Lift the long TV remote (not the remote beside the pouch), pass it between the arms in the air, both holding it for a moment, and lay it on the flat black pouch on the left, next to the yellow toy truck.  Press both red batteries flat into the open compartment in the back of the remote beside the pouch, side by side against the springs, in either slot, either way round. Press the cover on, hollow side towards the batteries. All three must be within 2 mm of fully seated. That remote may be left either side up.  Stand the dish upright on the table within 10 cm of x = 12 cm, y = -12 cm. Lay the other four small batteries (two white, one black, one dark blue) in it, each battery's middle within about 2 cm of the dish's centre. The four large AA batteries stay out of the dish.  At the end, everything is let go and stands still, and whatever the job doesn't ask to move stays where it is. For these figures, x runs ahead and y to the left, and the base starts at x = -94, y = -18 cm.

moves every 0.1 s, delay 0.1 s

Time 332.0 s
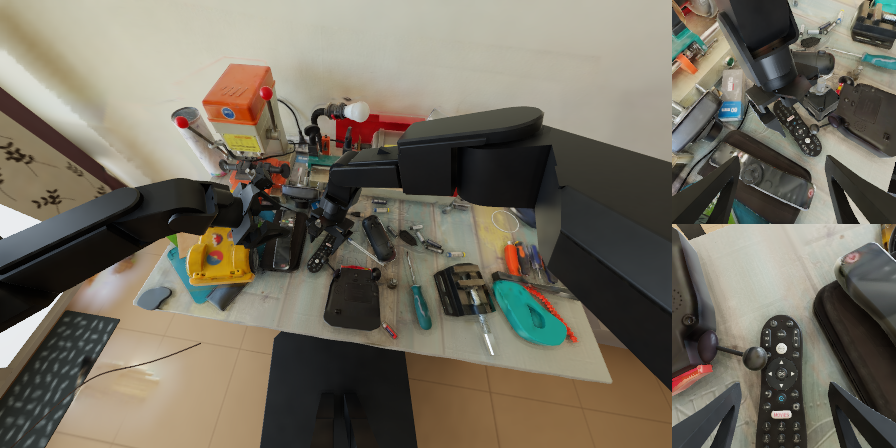C560 R489636309469582451416500554065e552546311 L470599310567570526537500407066e374555254

L498498502
L498499501
hold
hold
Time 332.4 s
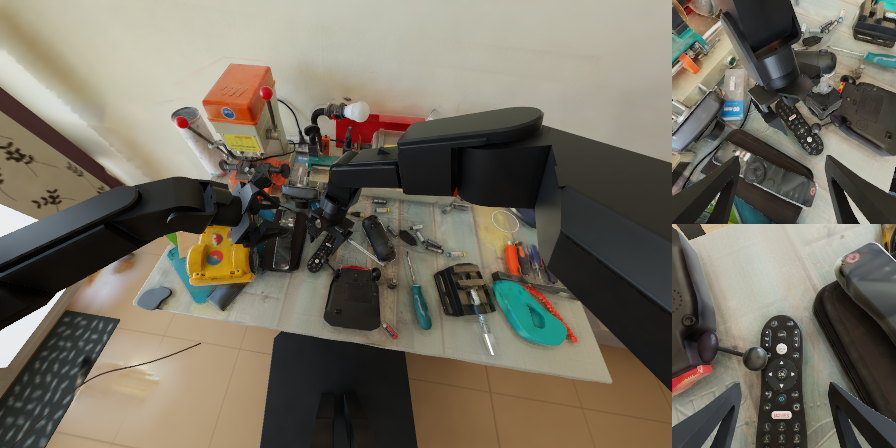C560 R489636309469582451416500554065e552546311 L469599310566570527537500407066e374554254

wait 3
R501507499
R502513499
R505513500
R504511501
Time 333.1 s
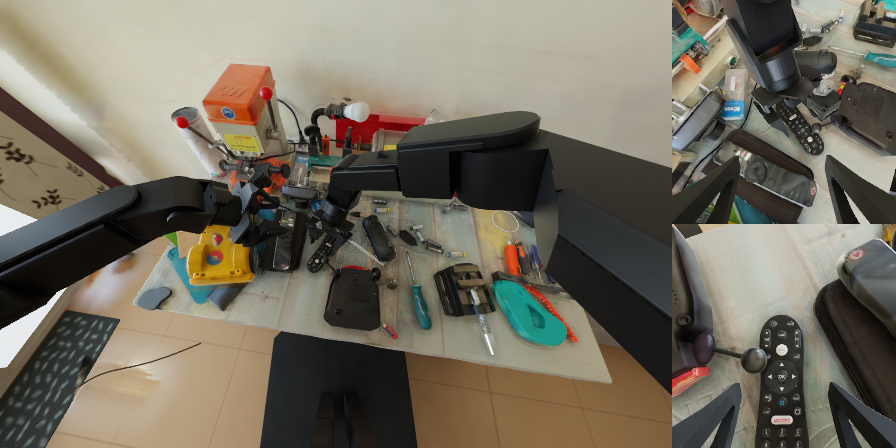C560 R489639308468581451416500554065e552547311 L469599310566570527537500407066e374554254

R502509502
R501507502
R499507500
R498507500
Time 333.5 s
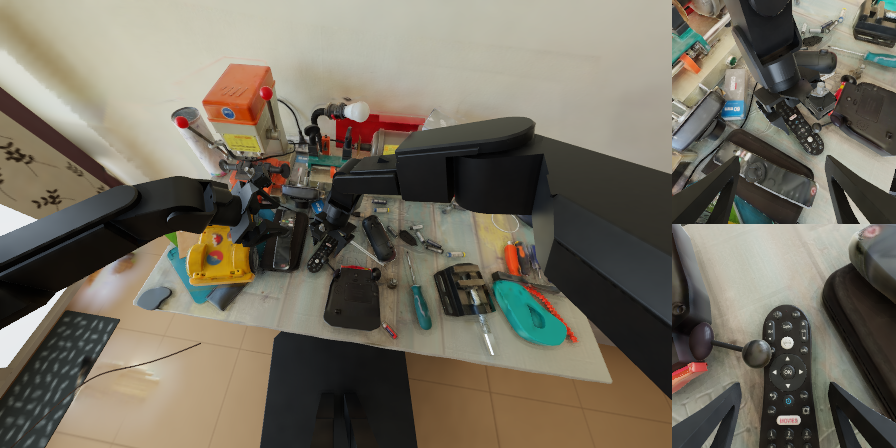C560 R490641309468581451416500555065e551549310 L469599310566570527537500407066e374554254

R499508500
R500509500
R500509501
R500508501
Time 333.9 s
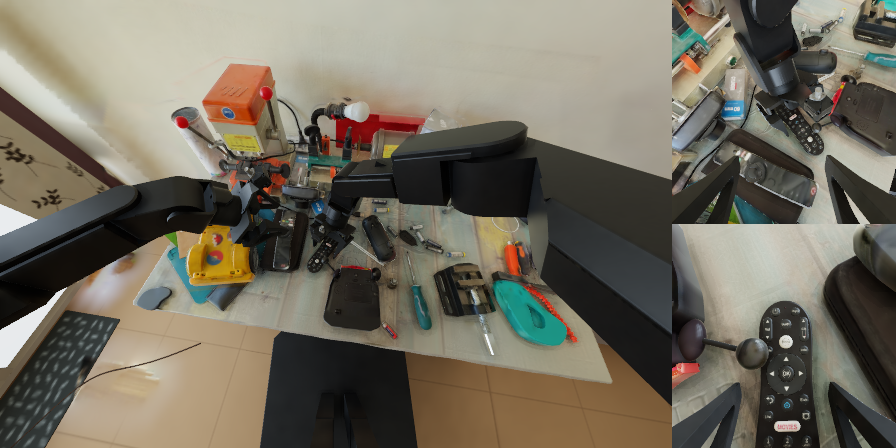C560 R490644309468581451416500555065e550550310 L469599310566570527537500407066e374554254

R499504500
R499502500
hold
hold
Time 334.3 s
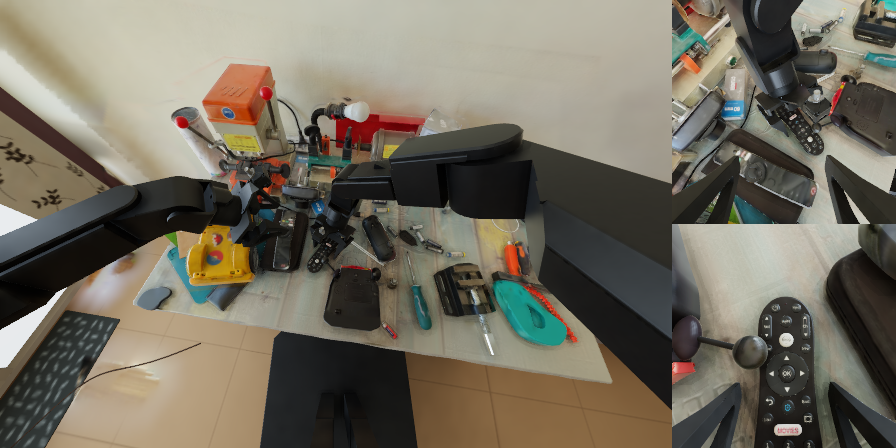C560 R490645309468581451416500555065e549551310 L469599310566570527537500407066e374554254

hold
hold
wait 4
R500500501500500500492
R500500501500500500492
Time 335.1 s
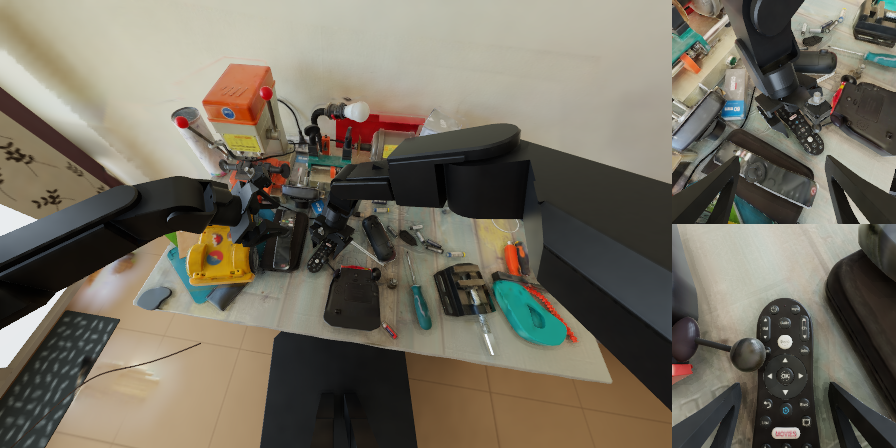C560 R490645309469581451416501554064e548551309 L469599310566570527537501407066e374554254

R501500500501500500485
R500500500500500500485
R500499499499500501485
R500500500500500500485
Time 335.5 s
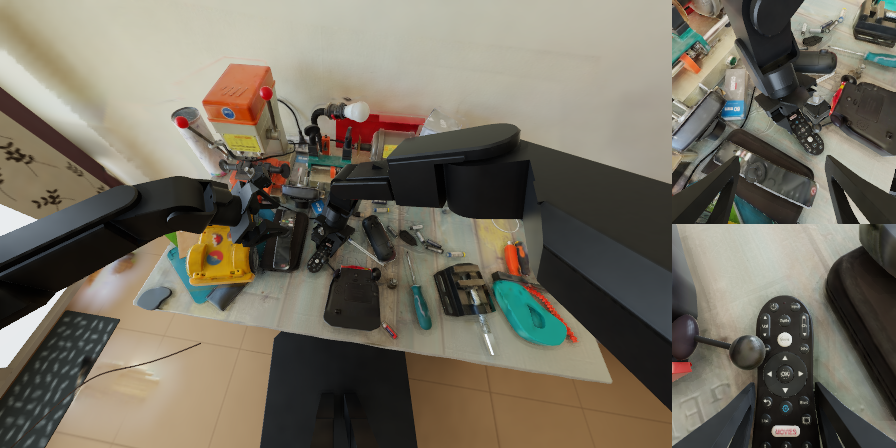C560 R490646309469581451416501555043e548551309 L469599310566570527537501407066e374554254

R500500500500500500485
R500500500500500500485
R500500500500500500492
R500500500500500500492
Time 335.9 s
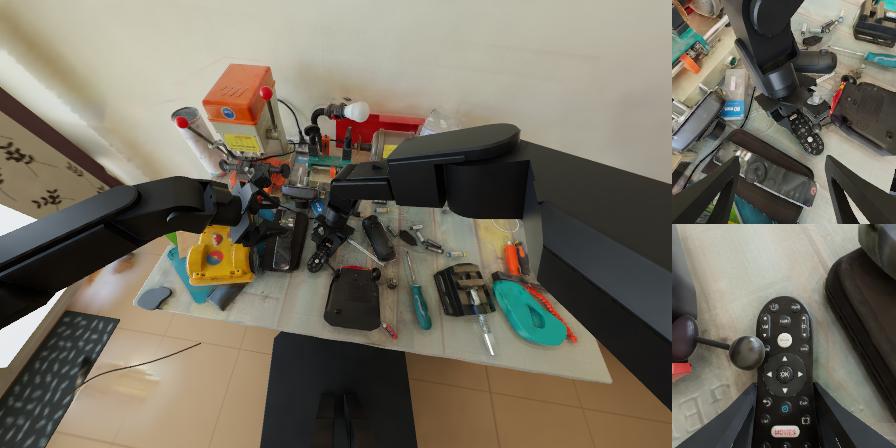C560 R490646309469581451416501555041e548551309 L469599310566570527537501407066e374554254

R497499503500500500492
R493498506
R491497509
R491495509
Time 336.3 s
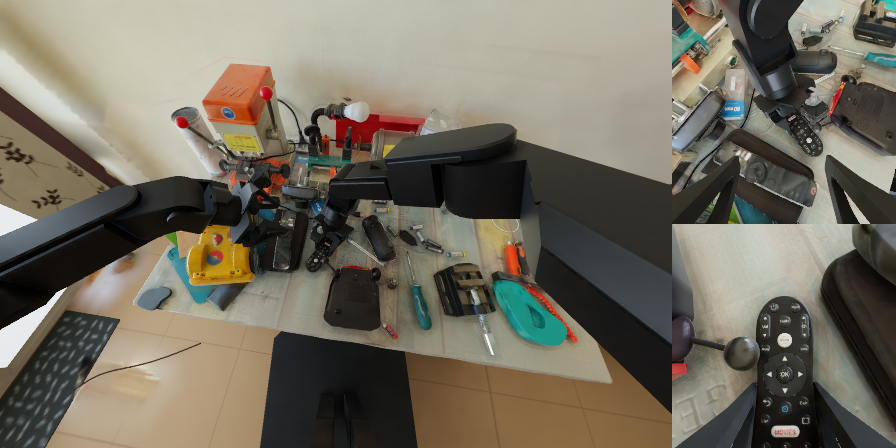C560 R488645310468581450416501554041e547550310 L469599310566570527537501407066e374554254

R496486509
R500477511
R501466511
R502460507
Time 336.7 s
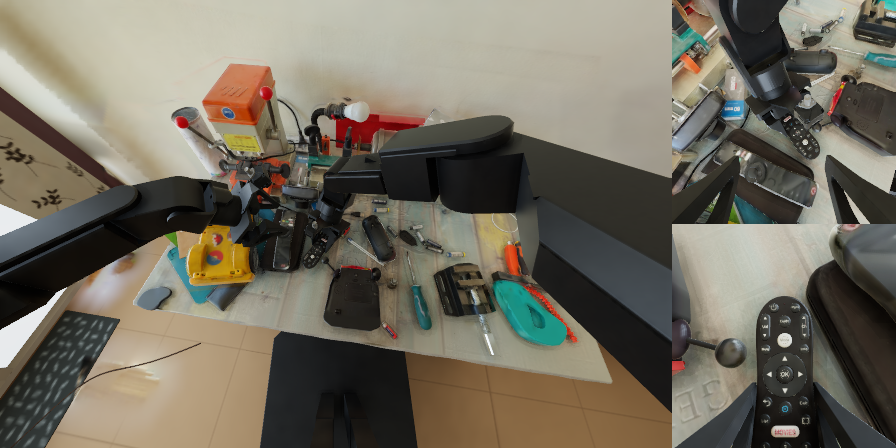C560 R486640311470582451416501554041e546547310 L469599310566570527537501407066e374554254

R512463506503501505490 L503501499497499498500
R516466505506501509490 L506501498494498496500
R518475499508501513490e562498496 L512502495489497492500
R515482496510501515490e561505491 L515504495486496489500
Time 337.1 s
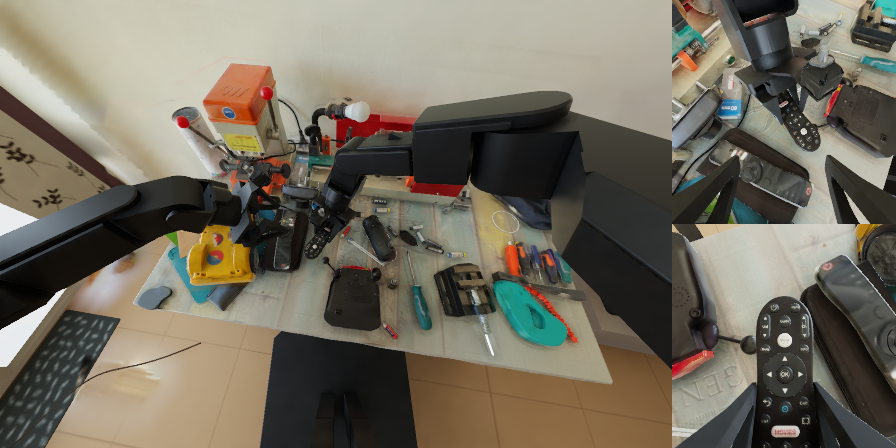C560 R490628314463582457416492554041e559541312 L470598310568569525539495408066e374555255

R514487491509501517490 L518507494485496488500
R517492486508500516490 L520508493484496489500
R519492488509500515490 L519510491483496489500
R519491491510501515490 L519509491483496488500
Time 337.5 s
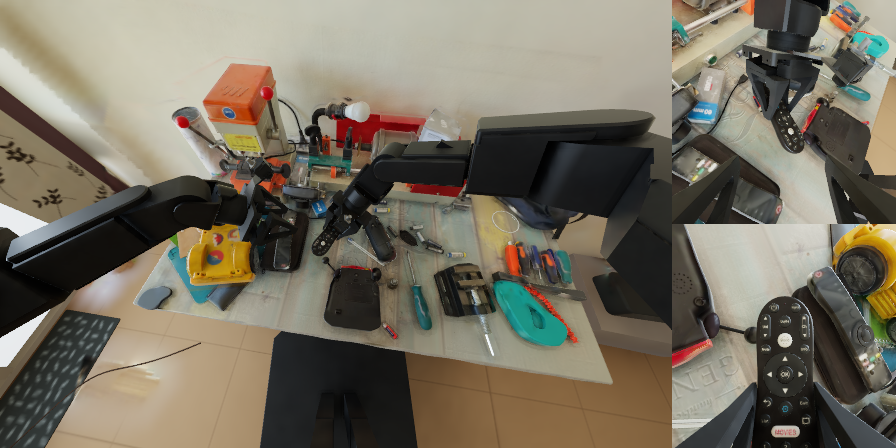C560 R495623313445578471422464552041e580543307 L475598308576563516542472414066e376558256

R518491491509501516490 L518510491483496488500
R519492489508501515490 L518510491483496489500
R519492490509501515490 L519509491483495489500
R518491492510501515490 L520509491483496488500
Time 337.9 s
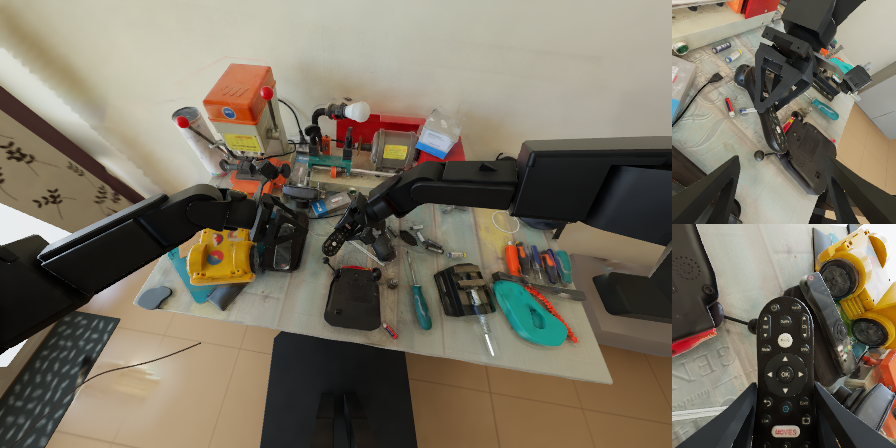C560 R502620312428568484434440545041e597546299 L481599306584553509541448425066e379563256

R519492492509502515490 L520509490483496488500
R520493493509502515490 L518509492483495489500
R520494493509502514490 L518508490483496488500
R520494495509502514490 L519508492483495488500
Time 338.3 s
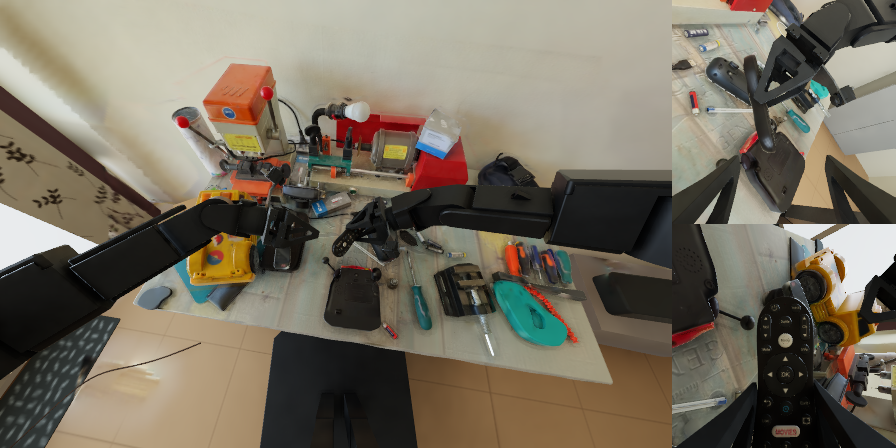C560 R508617310414551495450420534041e609550288 L487600303591542503535427441066e382568255

R520493495509502515490 L519508493483495488500
R521495497509503514490 L519507491484496488500
R524498499509504513490 L518507492483495488500
R525499501509504512490 L518507493483495488500
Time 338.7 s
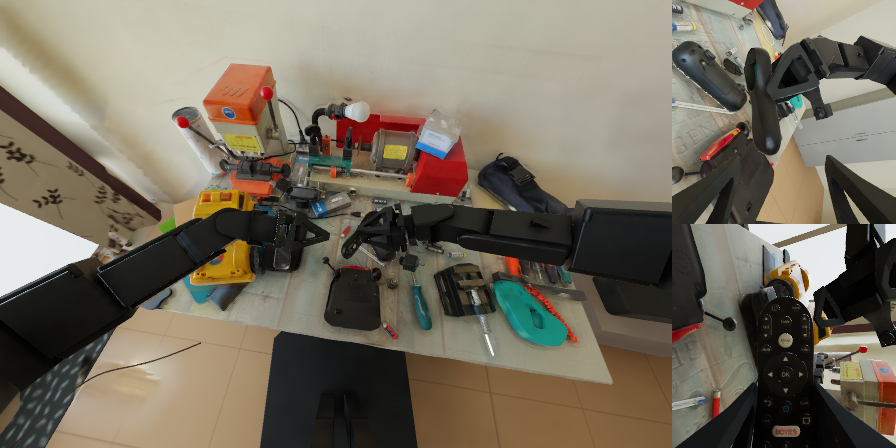C560 R513612307404529501472406520041e615554279 L493601300596528501526412460066e386574254

R525500501509504512490 L518507493484495489500
R525499502510504513490e508516477 L518506494483494488500e518524486
R525501501510504512490e505517478 L518507494483495488500e520525484
R525501502509505512490 L520508494484495488500
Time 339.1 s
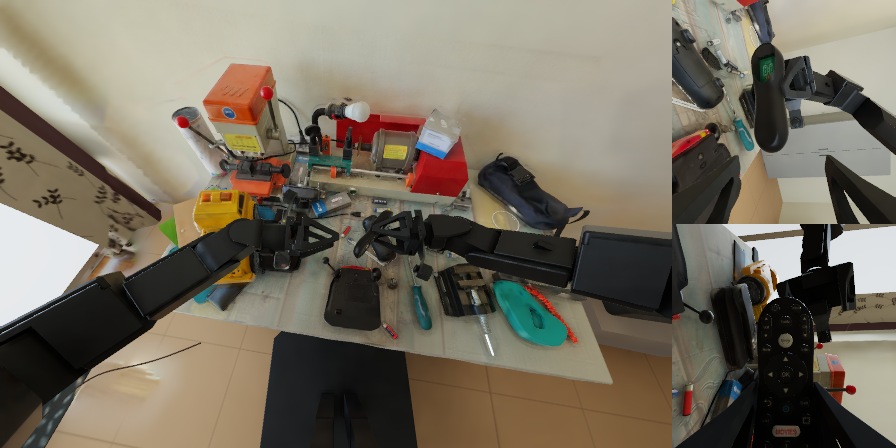C560 R519608306400506506494400505041e618559272 L499602299599514503514403481066e391581251

R519503503506503507490 L518509496490497493500
R511505505502503502490 L515511498495499497500
R506502504 L512509499497499498500
R505499502501501501490 L512508499
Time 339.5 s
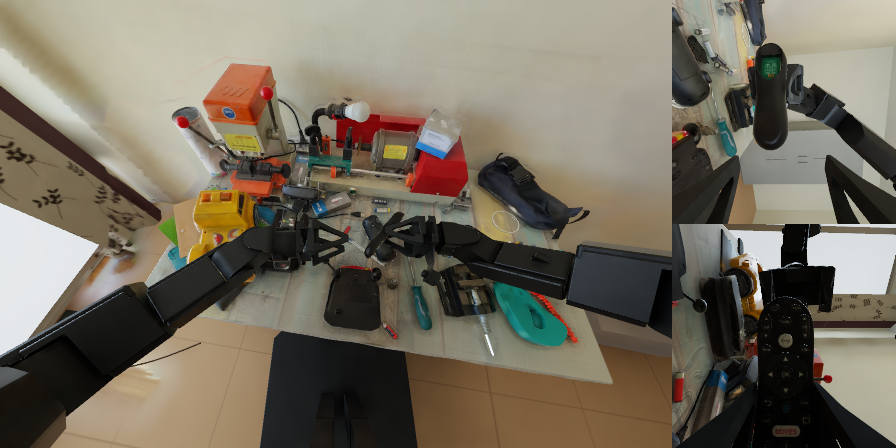C560 R525609306400496509503400498041e619563267 L504604298600507505507401492066e396586248

R505500501501501501490 L512507497e513512494
R505501502501502501490 L512508498e513512494
R505501502501502501490 L511507498498499498500
R505501502501501501490 L509508498
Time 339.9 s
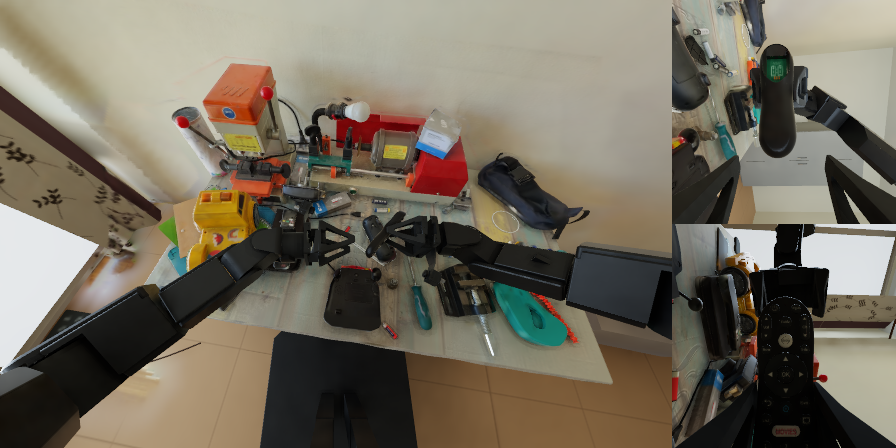C560 R526608306401494509505400496041e619564267 L507606298600506505507401492066e399589248

R504501502 L507506497
R504502503 L506504497
R503501502 L505503497
R503501502 L505503497
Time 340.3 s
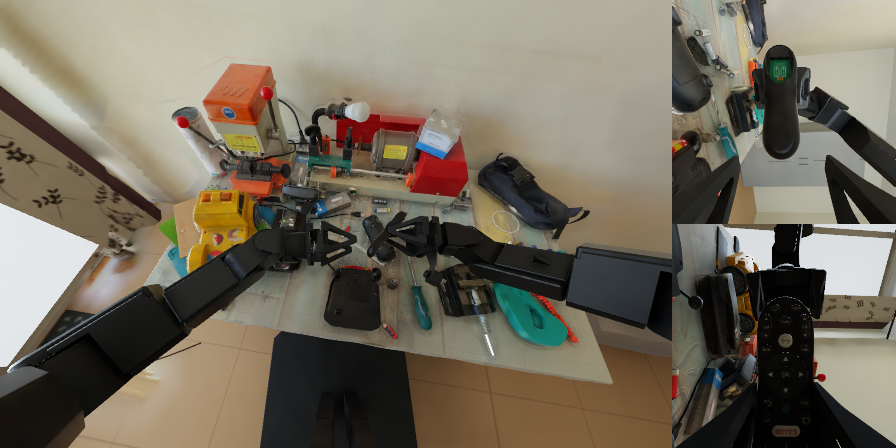C560 R526608306401494509506400495041e619564267 L508607298600507505507401491066e400589248

R502501502 L505503497
R501500501 L505503497
R501500500 L503503497
L501503498
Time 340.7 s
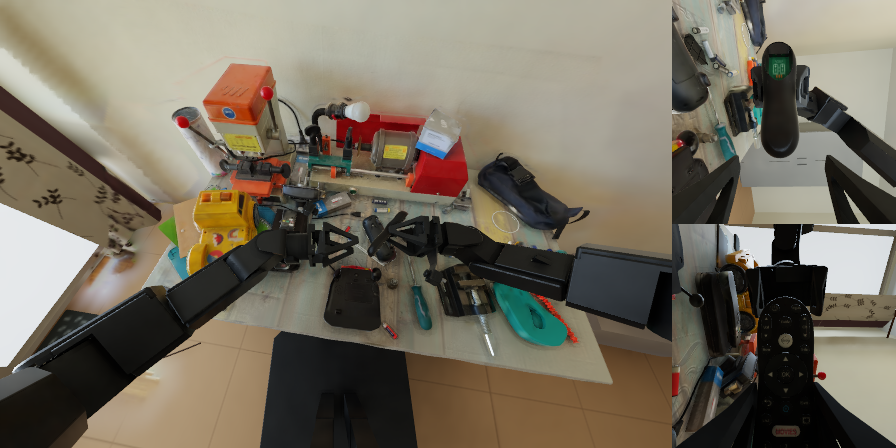C560 R527608306401494510506400495041e619564267 L509607298600506505506400493066e401590248

hold
hold
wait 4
L508501501
L517501501
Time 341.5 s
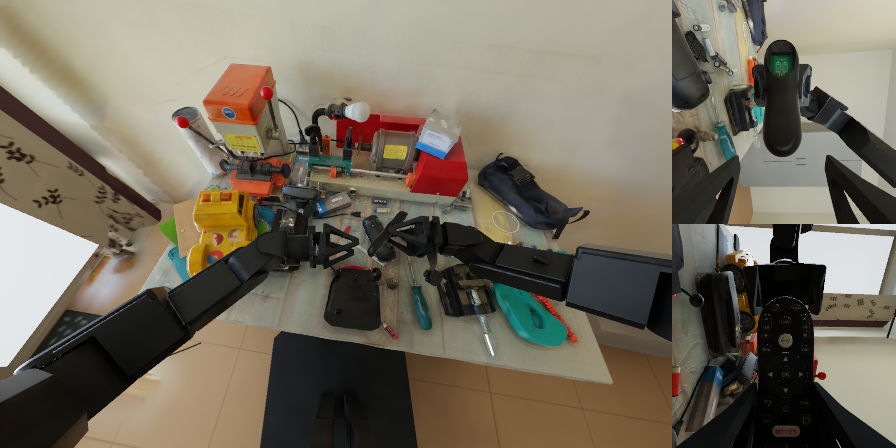C560 R527608306401494510506400495041e619564267 L509608297600506505506400493066e402591248

L521499502
L518498501
L513499504
L507498505
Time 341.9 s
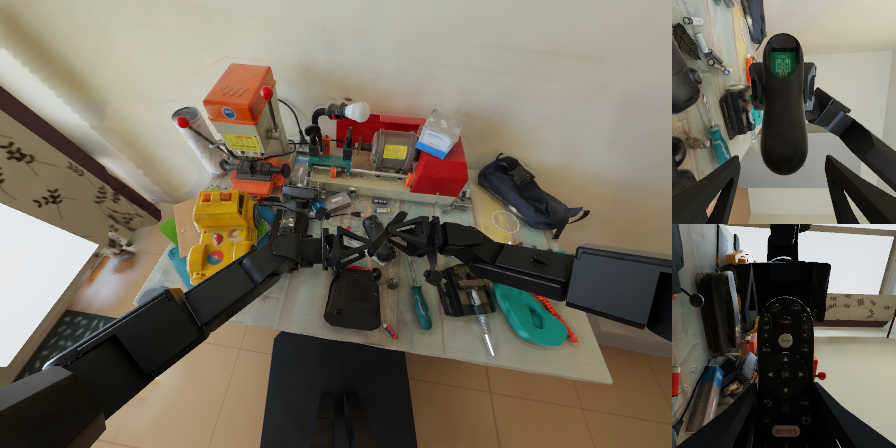C560 R527608306401494510506400495041e619564267 L516609296600505505506400494066e406594248

L507497506
L507497506
L508497505
L508496505
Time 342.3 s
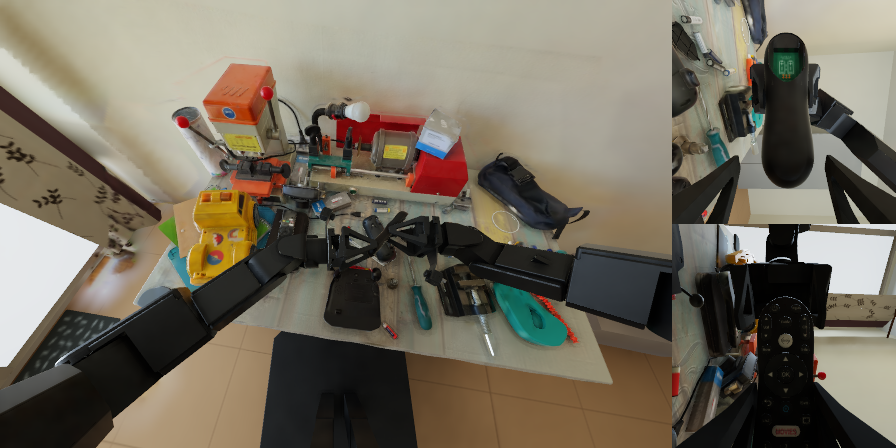C560 R527608306401494510506400495041e619564267 L519609297600505505506400495066e409595249

L508497505
L507496506
L504496505
L501496505
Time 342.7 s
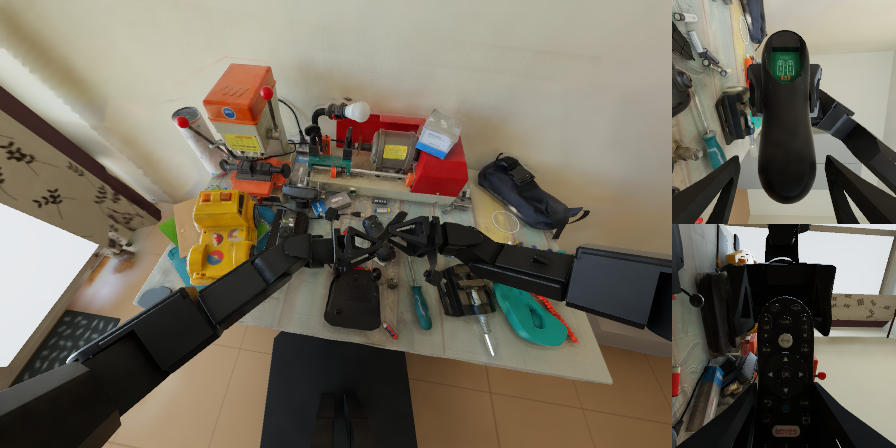C560 R527608306401494510506400495041e619564267 L522609297600505505506400495066e411596250

L499497505501499501491
L500497505501499500491
L500495504502500500482
L500496504502500500482
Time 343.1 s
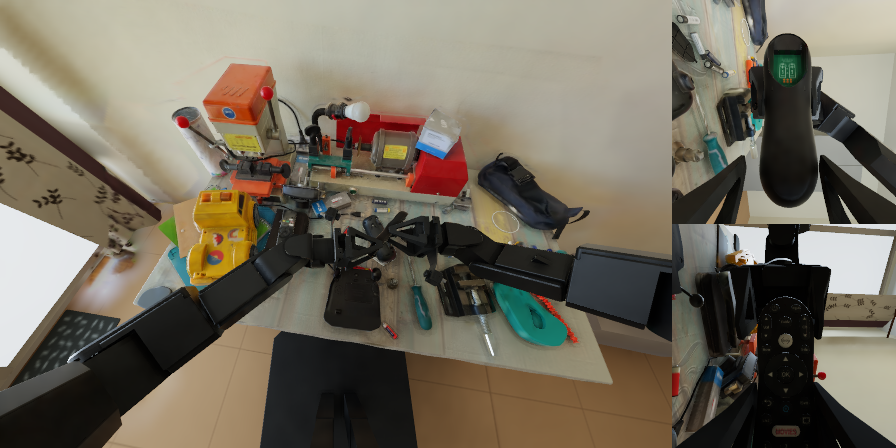C560 R527608306401494510506400495041e619564267 L522610297600506506506400495054e411596250

L500496503502500500482
L499498502501500500482
L499498502500500500491
L499498502500500500491
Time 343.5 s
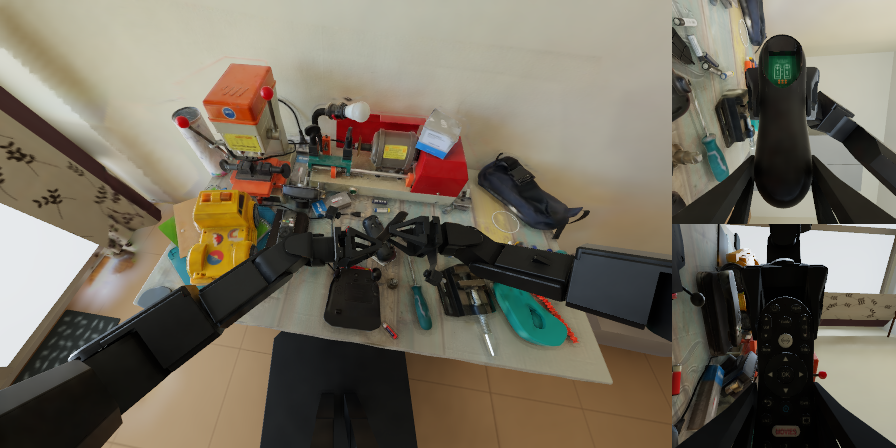C560 R527609306401494510506400495041e619564267 L522609298600505506506400494042e411596250

L499499501500500500491
hold
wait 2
R500500500500500500522
R500500500500500500522
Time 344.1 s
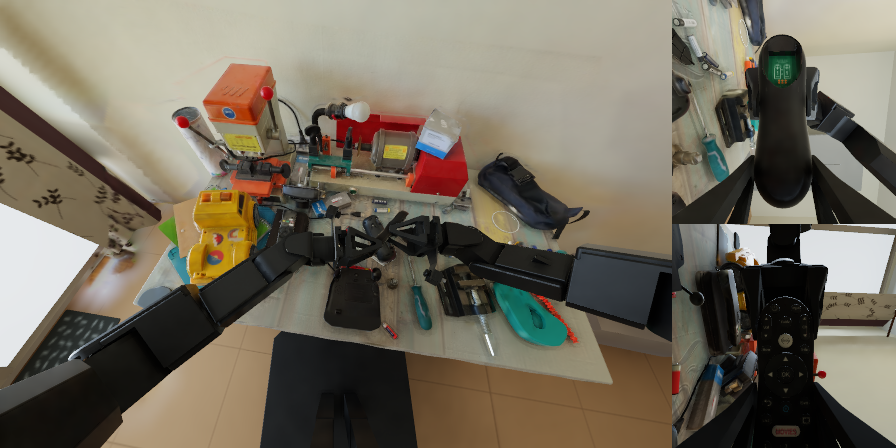C560 R527609306401494510506400495044e619564267 L522609298600506506506400494042e411595251

R500500501500500500515
hold
R501501502
R501501502
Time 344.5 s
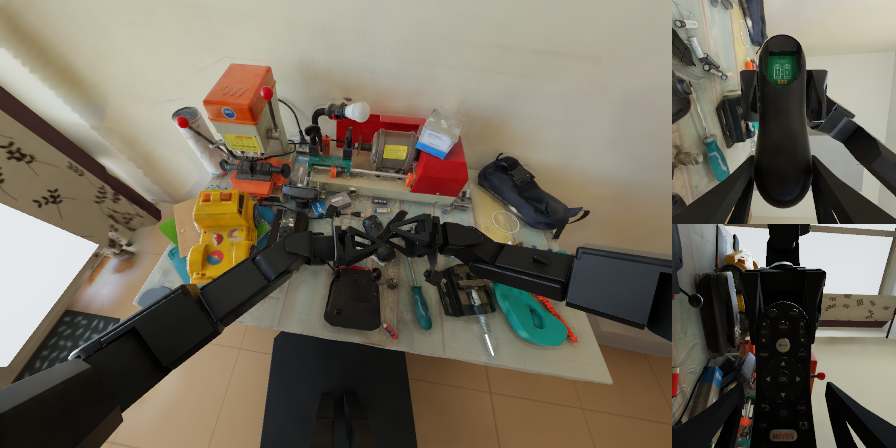C560 R527608306401493509506400495061e619564266 L522609298600506506506400494042e411595251

R501501502
R515502500
R530503498
R540509502498503494539
R546513505495505489539
R534507504496503492525
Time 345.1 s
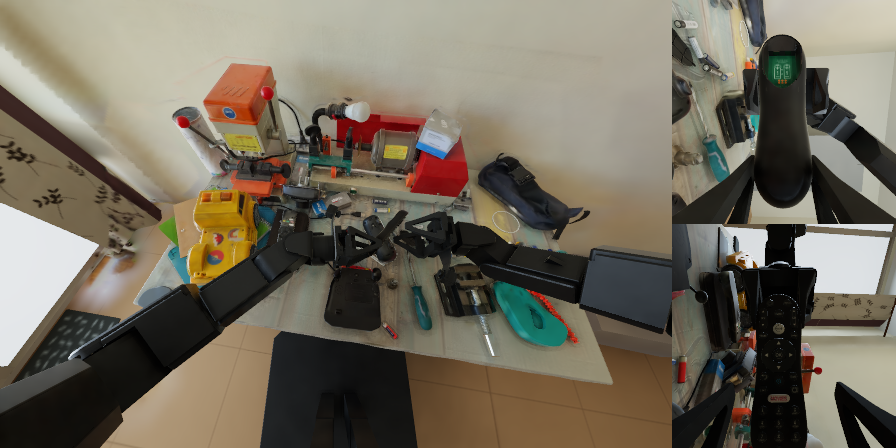C560 R536608306401495510505400496085e622561264 L522609298600506506506400494042e411595251

R529505507496503489506 L494500501503501502490
R531504512494505485500 L489500502506503503490
R538499514494505483500 L477501506512505507490
R540499513494505483500 L469501510516506509490
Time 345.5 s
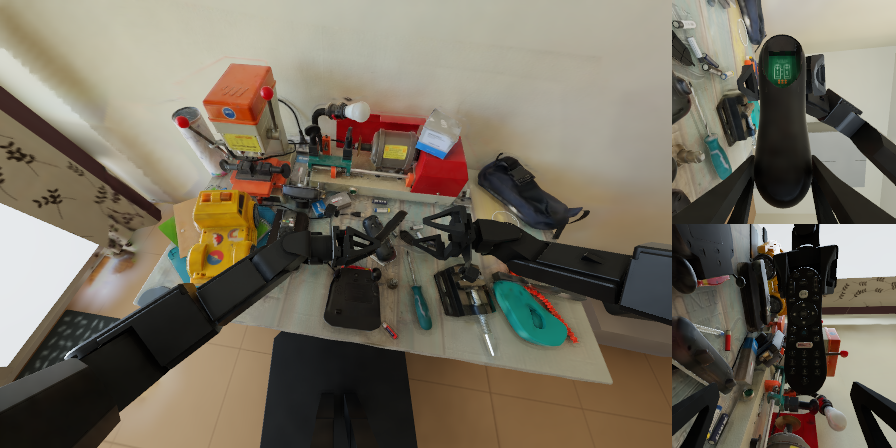C560 R549612309402514516487401507099e628552261 L520609298600507503507401489042e409594251

R534500512494504484500 L466501511516506510490
R532500511494504484500 L467502510516506510490
R534500511494504484500 L467501510516506509490
R536499511494504484500 L467502511516506510490
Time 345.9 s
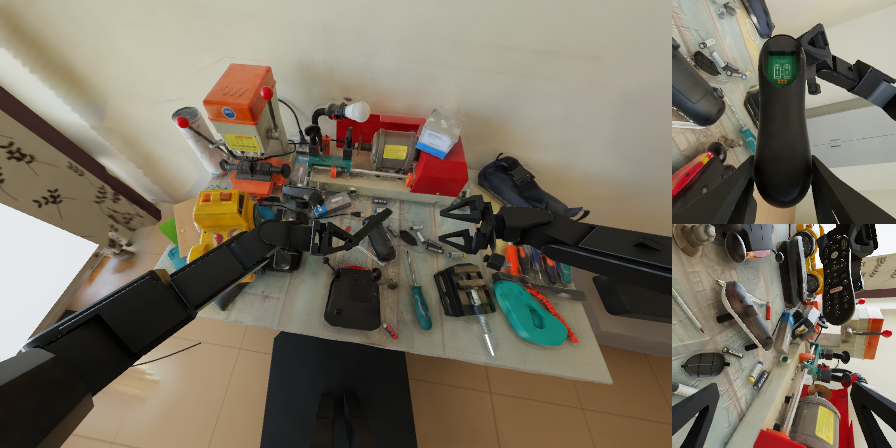C560 R563614314410539519465409520099e633541259 L508609300598518496516407466042e400587255

R536500512494504483500 L466503511516506510490
R535500513494504484500e506485493 L465503513516506510490
R534499513494504484500e504488494 L464505514516505511490
R535498516495505484500 L464503515516505510490e484484500
